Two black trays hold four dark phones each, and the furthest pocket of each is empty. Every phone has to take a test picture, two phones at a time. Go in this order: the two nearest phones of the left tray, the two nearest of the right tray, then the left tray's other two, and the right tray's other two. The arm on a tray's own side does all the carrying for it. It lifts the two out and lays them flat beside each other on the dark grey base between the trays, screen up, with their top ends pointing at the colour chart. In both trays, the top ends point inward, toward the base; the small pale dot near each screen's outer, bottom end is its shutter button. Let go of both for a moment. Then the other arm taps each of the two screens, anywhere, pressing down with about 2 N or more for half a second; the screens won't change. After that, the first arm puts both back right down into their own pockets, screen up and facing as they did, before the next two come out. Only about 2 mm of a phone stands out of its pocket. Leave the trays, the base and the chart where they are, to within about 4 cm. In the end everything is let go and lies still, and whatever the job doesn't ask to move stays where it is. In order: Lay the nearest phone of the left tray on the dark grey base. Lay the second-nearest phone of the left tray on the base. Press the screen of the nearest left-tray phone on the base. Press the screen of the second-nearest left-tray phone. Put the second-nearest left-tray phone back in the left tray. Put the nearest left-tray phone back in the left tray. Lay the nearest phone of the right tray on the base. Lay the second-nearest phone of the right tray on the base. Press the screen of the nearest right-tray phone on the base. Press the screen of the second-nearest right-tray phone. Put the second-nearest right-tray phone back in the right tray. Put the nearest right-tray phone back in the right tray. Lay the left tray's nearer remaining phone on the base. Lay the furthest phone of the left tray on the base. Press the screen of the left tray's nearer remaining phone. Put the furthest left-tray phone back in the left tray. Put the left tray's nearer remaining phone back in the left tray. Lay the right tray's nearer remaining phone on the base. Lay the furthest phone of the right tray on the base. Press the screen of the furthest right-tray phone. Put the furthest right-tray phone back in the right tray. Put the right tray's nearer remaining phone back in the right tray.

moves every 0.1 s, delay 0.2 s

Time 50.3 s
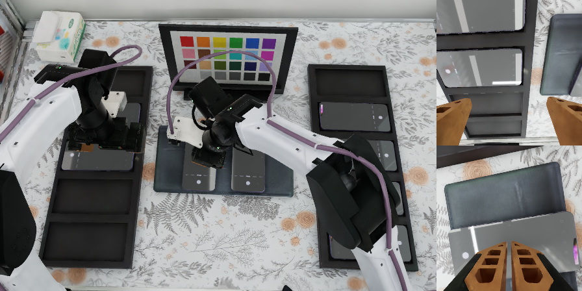C565 R485711338459591506520503598002 L440694334501600501600499497091

R502504503
R502504503
R501504503
R501504503
R501504503
R501490503
R502476503
R511470498501500498500
R520466492500499497500
R533468484500498496540
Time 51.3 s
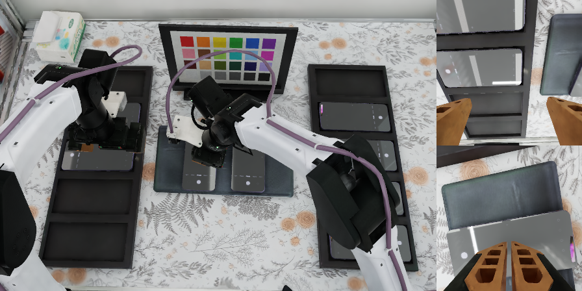C565 R485710339461592508522501598002 L440694334501600501600499497091

R541465477500497496540
R547461476501496496540
R535463486502497498540
R535468486502496498538
R538474482501496497519
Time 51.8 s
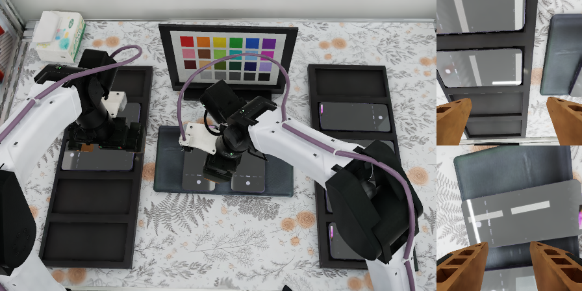C565 R496706332467594505521502598069 L440694334501600501600499497091

R546477476501495495505
R536474483501496497500
R535474483502496498500
R537477481502496497500
R546480475501495496500
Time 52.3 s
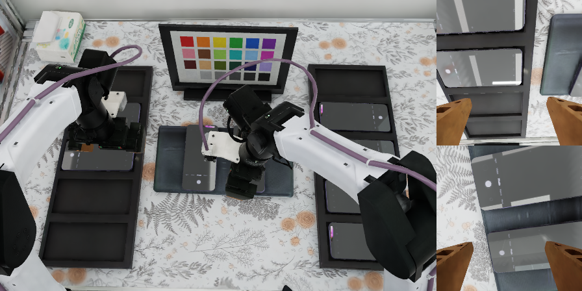C565 R508704327472596504519501598088 L440694334501600501600499497091

R535478483501496497500
R535478483501496497500 L507502501
R538481479501495497500 L514503502
R546484472500495495500 L520505502
R537482478500496496500 L518503503
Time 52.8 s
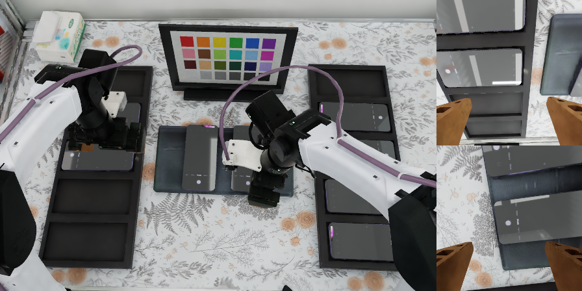C565 R521703320477597503517500599088 L440695334501600501600499497091

R534482480500495497500 L529501506502500499506
R536484478500495496500 L538500508503500499506
R545486472499495495500 L548500511503500499500
R538485476499495496500 L541497513504499499500
R537485476499495496500 L540495514505498499500
